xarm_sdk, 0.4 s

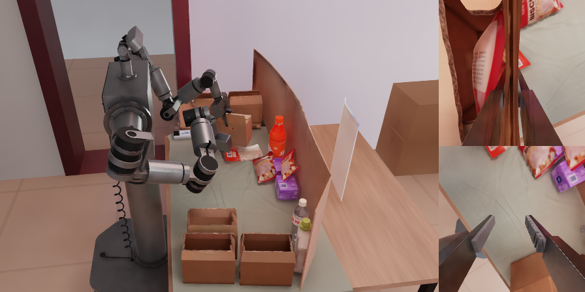R 358 -28 285, 19 29 -94, 83 -55 0, 40. L 459 358 213, 29 -15 -95, -47 -88 -1, 4. Camera 154 -1491 1347, 12 82 -56, 99 -14 0
right.set_servo_cartesian([358.3, -27.5, 285.3, 180.0, -20.4, 56.4])
right.set_gripper_position(433)
left.set_servo_cartesian([458.9, 358.3, 213.4, -179.6, -18.9, -27.9])
left.set_gripper_position(48)

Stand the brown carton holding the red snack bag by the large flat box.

right.set_servo_cartesian([355.9, -26.3, 284.1, 179.9, -20.3, 56.7])
right.set_gripper_position(425)
left.set_servo_cartesian([435.6, 460.6, 187.0, -179.7, -15.3, -1.7])
left.set_gripper_position(0)
